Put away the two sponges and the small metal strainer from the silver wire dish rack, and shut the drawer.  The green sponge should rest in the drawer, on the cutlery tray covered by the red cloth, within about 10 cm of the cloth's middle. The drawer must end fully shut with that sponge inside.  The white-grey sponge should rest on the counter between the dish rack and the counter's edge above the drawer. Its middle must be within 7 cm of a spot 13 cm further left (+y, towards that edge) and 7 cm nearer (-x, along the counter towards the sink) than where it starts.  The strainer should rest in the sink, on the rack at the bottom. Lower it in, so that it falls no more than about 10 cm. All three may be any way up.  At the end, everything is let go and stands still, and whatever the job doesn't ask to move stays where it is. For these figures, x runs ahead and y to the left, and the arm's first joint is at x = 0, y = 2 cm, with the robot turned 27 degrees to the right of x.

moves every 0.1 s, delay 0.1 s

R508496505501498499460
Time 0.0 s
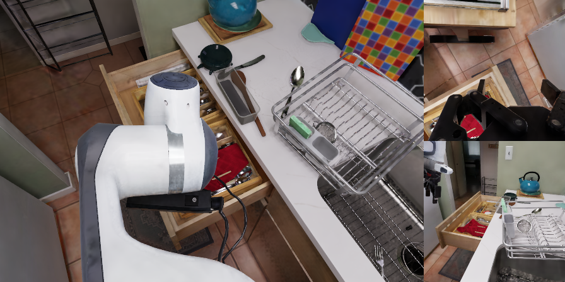C558 R471654299484595475401484502089e511564202

R515492509502496497460
R535482521505490494464
R553472532508485491474
R566463540510482490485
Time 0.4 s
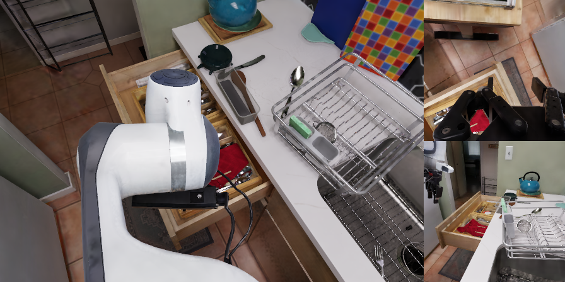C558 R476653302489597478401487496059e511564202

R573459543510481489495
R575458544510481489500
R575459544510481489500
R576462544511481489500
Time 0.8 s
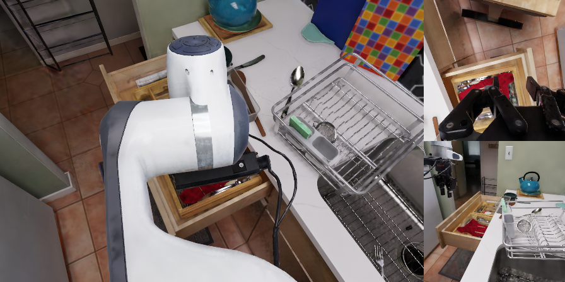C558 R497642314502599490403500477049e512564202

R576465546511481490500
R576469549513481490500
R577472551514481491500
R578477552514482492500
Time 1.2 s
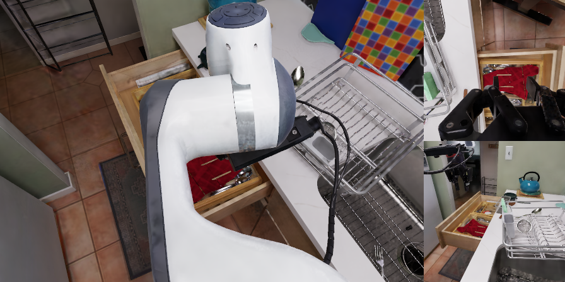C558 R519632326513599503409513460049e513564203

R579480552514482492500
R579485552514484493500
R578488551514484493500
R563492542511488494500
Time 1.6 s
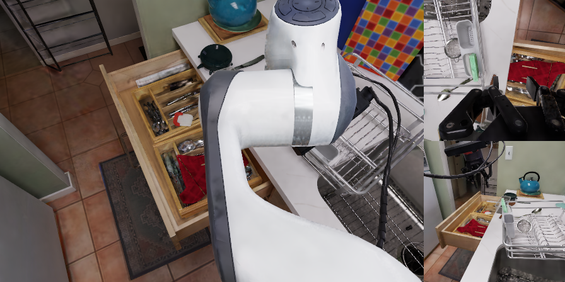C558 R539628338517597518417524449049e515563205

R549494533508490495500
R528495522505494496500
R514494515503496498500
R506494510502498499500
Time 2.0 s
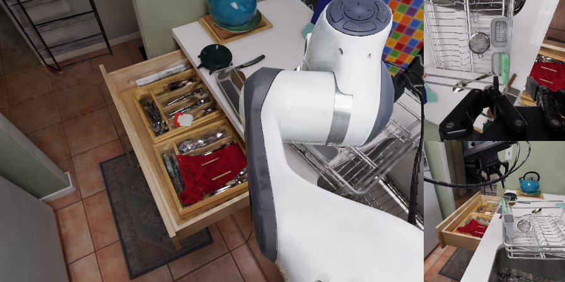C558 R556627347519594529424532444049e517563210

R504493508
R504494507
R504495506
R503496505
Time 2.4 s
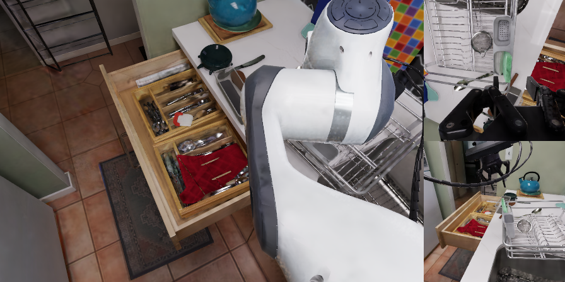C558 R557626348519594530425533443049e517563211

R503498504
R502499502
hold
hold
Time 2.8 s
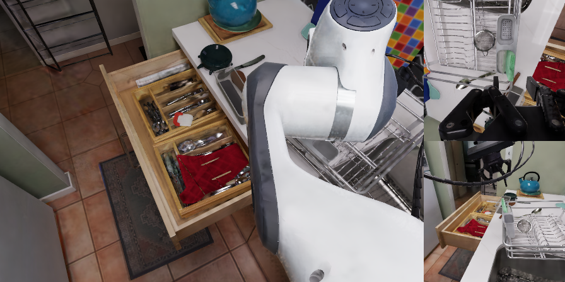C558 R558626349519593531425534443049e517563212

hold
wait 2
R499507501
R500514503
R500531507
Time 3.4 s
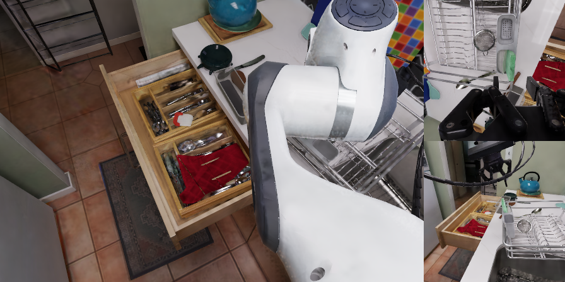C558 R558626350519593531425534443049e517563212

R501547510
R502552510
R503550509499501500500
R504542508
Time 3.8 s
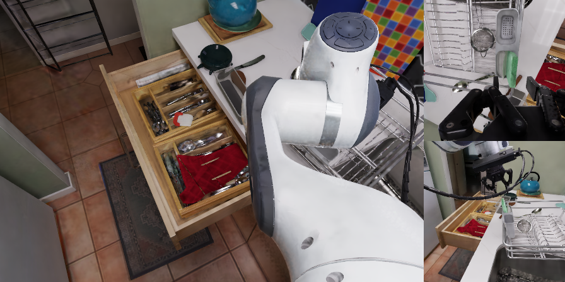C558 R559637353519593531425534443049e517563217

R504536508
R503529506
R503525505
R501517502
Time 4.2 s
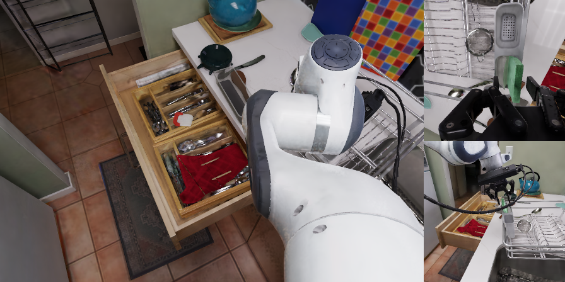C558 R560648356519593530425534443049e517563223

R500511500
R498505498501500500460
R497502497501500500460
R497501496501500500460
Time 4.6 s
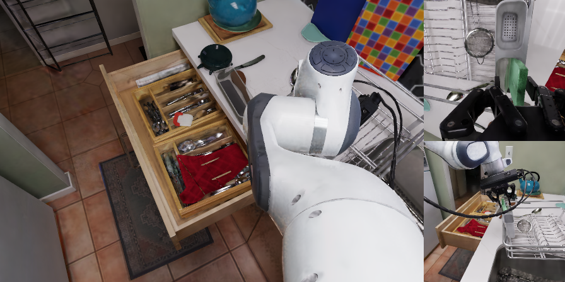C558 R561651357520593530425534443040e517564225

R497501495500500500466
R497501495500500500476
R497500495500500500486
R497498496
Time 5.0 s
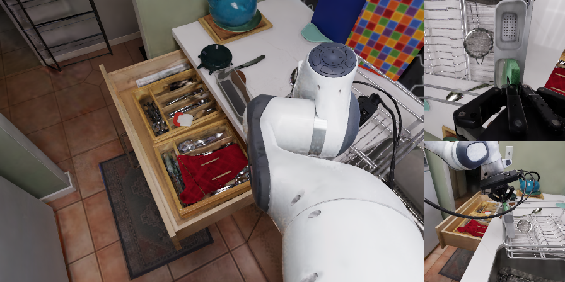C558 R561651357519593530425534443004e517564225

R498498497
R498498498
R499498499
hold
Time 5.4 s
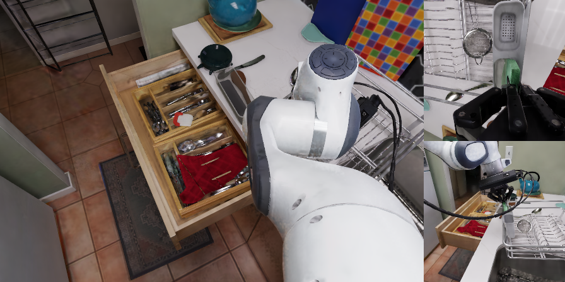C558 R561651356519593530425534443004e517564224

hold
R498493498
R497486495
R494474491
R493464486
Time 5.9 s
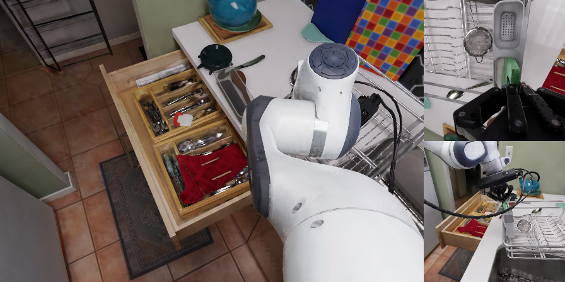C558 R560649356519593531425535443004e517563222

R490449480
R488437476
R475439473499502499496
R463446470499502497496
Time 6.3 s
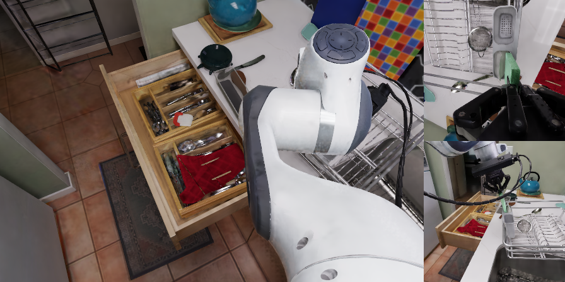C558 R556636352519593532425535443004e516563214

R461465474498502497496
R465481479498501497496
R481495486498501498496
R494502491497502498496
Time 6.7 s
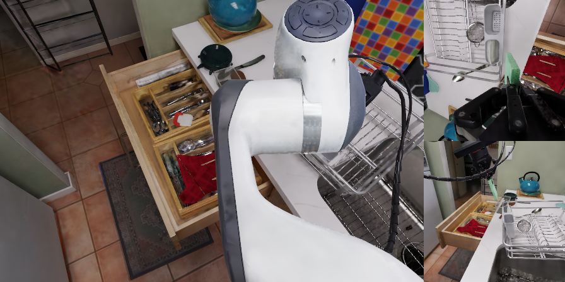C558 R545623346521592534426538444004e515564205

R502504494497502499496
R503503496497502499496
R503502497497501499496
R503501497
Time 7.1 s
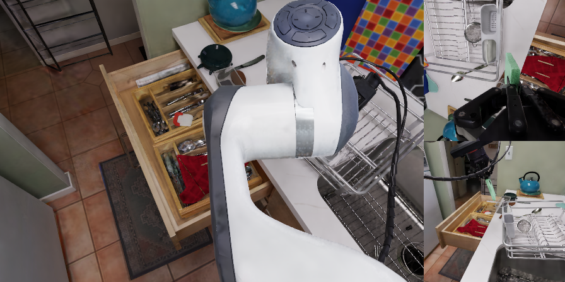C558 R543624345522592533426538444004e514564203

R502501498
hold
R501499501
R501498502
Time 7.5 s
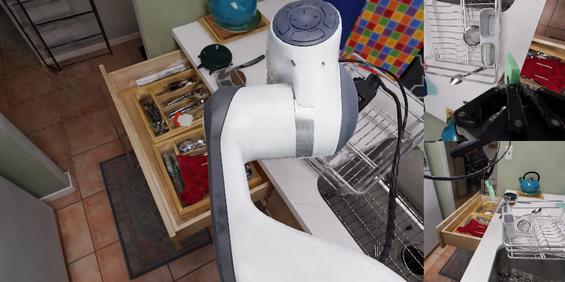C558 R544624344523592531426537444004e514564203

R500498503
R500499503
R500500503
R500501503
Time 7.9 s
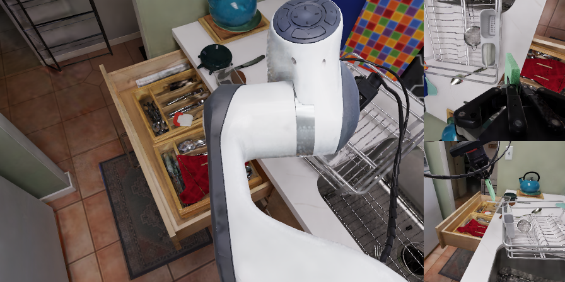C558 R544624344523592531426537444004e514564203

R500501502
hold
hold
hold
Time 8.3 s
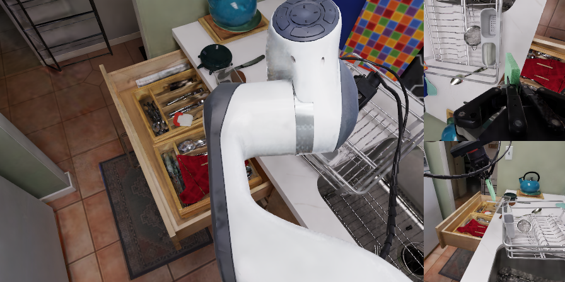C558 R544624344523592531426537444004e514564204

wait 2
R492503501501501499496
R484506503502502498496
R464515507503504494496
R447524510505506491496
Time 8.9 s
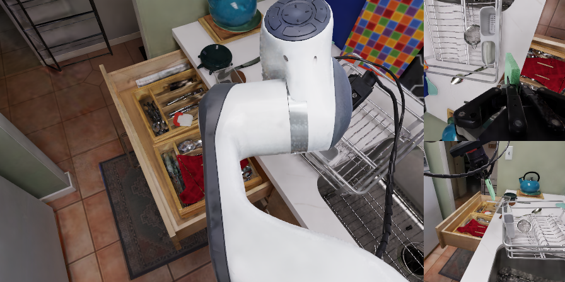C558 R543624345524592531426538445004e514564204

R434534513507507489496
R428540516508507488496
R433549517508507488496
R438555519508507488496
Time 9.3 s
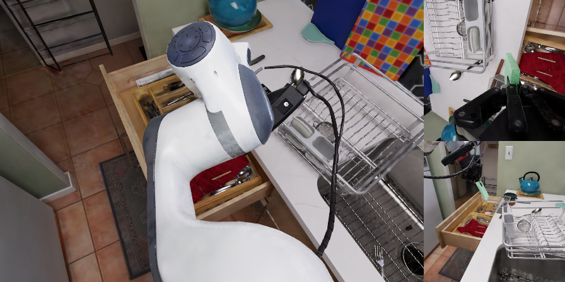C558 R522632348539587532428550452004e510563209

R448564520508506489496
R455571520507506490496
R466578519505505492496
R474583517504505493496
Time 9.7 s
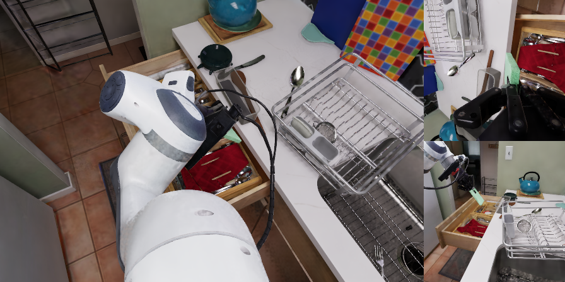C558 R504649353553578534433563461004e506563221

R481585517503504494496
R485586516503504495496
R486587516502504495496
R485587514502505494496
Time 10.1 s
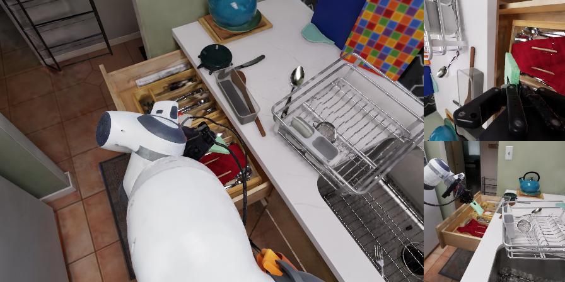C558 R498674357560572535437570466004e504567239

R485580513501504495496
R485574511501504495496
R491560509500502497496
R497548508
